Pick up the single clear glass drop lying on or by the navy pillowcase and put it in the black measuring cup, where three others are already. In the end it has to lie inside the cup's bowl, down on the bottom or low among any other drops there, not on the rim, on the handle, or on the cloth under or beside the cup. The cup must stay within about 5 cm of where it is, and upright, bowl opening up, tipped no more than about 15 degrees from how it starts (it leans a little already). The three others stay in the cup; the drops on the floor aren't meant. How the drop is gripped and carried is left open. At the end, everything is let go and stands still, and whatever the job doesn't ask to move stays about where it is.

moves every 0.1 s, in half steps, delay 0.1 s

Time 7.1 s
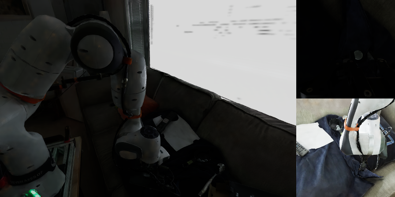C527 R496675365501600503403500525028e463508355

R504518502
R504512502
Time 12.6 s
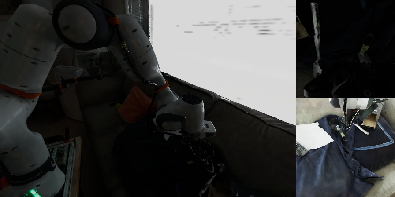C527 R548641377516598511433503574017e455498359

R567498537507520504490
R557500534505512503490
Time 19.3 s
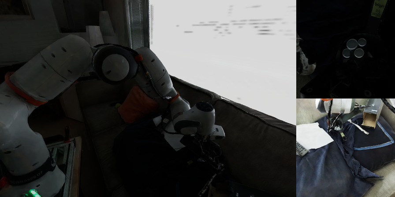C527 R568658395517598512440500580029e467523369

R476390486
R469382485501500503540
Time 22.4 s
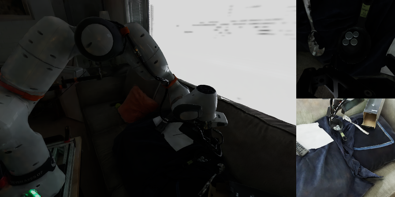C527 R564638392516598512440500580088e459507366

R504502502
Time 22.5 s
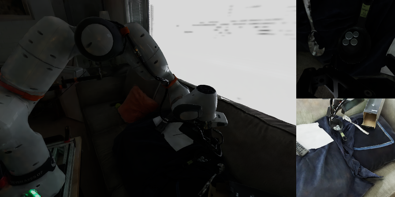C527 R564638392516598512440500580088e459507366

done
